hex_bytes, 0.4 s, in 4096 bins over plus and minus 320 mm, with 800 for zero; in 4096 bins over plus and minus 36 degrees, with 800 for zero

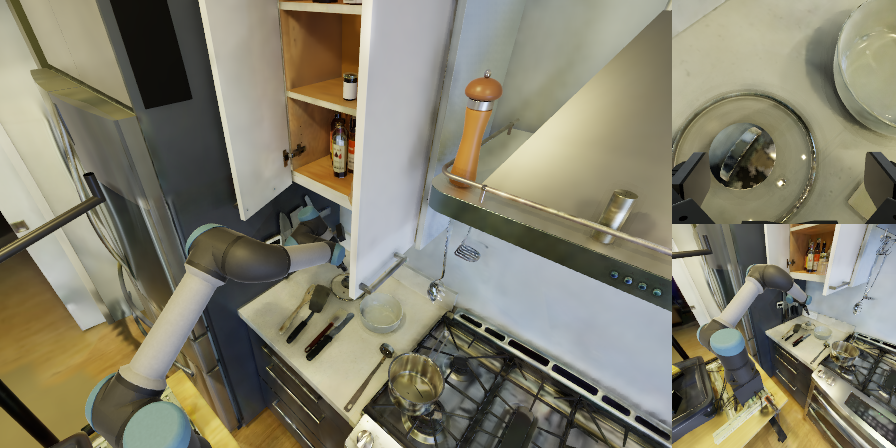R 35 965 1063, 51 86 -1, 7 -6 -100, 85. Camera 1154, 0 58 81, 100 0 0

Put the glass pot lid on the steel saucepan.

7286FC91C7198C8A48003
